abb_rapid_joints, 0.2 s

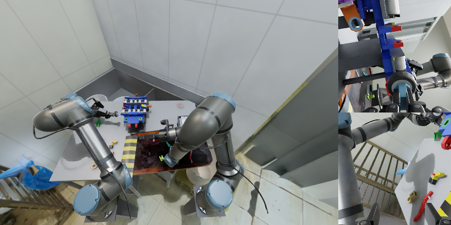R joints -45 -119 -139 62 134 49, 318 88 209, 2 98 -20, 49 -18 -85, 63. L joints -53 -144 -67 -155 51 103, 551 340 152, -23 -97 10, -12 13 98, 11. Camera -92 -51 951, 63 -4 -77, -4 -100 2
T_ROB_R: MoveAbsJ [-44.9,-119.3,-138.8,62.3,134.3,49.0], vmax, fine, tool0;
T_ROB_R: g_MoveTo 62.9;
T_ROB_L: MoveAbsJ [-53.1,-143.9,-66.9,-155.2,51.4,102.5], vmax, fine, tool0;
T_ROB_L: g_MoveTo 10.6;

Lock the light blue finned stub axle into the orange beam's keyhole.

T_ROB_R: MoveAbsJ [-44.9,-119.4,-138.7,62.5,134.4,49.0], vmax, fine, tool0;
T_ROB_R: g_MoveTo 62.4;
T_ROB_L: MoveAbsJ [-55.5,-155.5,-47.4,-165.1,49.9,91.8], vmax, fine, tool0;
T_ROB_L: g_MoveTo 0.0;
